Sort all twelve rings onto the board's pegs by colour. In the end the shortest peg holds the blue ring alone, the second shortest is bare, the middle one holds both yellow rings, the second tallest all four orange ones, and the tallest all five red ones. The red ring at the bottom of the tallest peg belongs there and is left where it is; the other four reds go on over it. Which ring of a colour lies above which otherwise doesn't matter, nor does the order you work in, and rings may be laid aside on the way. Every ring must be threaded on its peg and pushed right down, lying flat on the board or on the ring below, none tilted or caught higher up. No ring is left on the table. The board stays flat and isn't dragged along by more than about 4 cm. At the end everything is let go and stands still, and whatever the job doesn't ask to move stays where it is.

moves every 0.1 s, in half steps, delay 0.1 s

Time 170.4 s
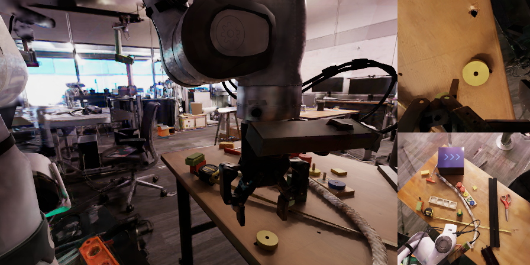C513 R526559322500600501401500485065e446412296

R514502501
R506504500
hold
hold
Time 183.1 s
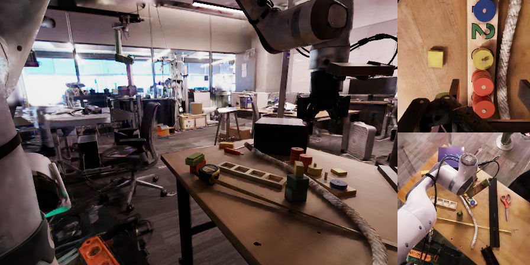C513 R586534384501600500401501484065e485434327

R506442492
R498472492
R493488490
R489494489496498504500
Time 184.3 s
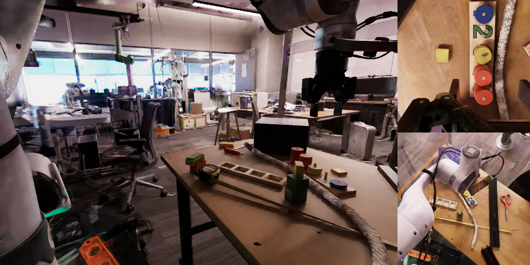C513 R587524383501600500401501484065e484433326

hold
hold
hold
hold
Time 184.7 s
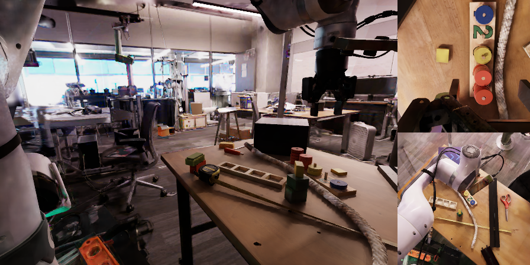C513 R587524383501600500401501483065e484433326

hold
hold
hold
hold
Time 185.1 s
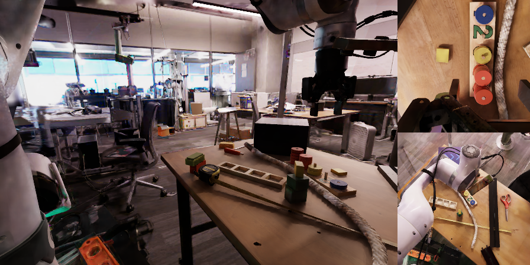C513 R587524383501600500401501483065e484433326

hold
hold
hold
hold
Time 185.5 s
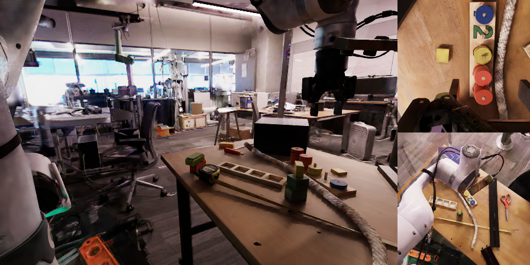C513 R587524383501600500401501483065e484433326

hold
hold
hold
hold
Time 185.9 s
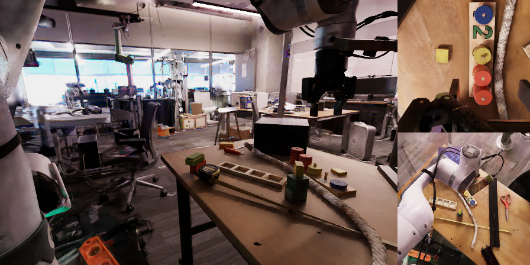C513 R587524383501600499401501483065e484433326

done
